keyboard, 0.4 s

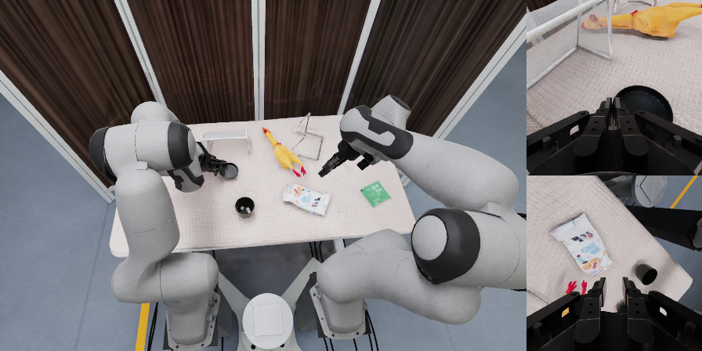R 216 871 557, -48 87 -11, -64 -43 -64, 22. L -175 1076 726, 65 62 44, 56 0 -83, 4. Camera 1113, 0 85 53, 100 0 0

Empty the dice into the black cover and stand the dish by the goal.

R> x1 L> a1 f3 x4
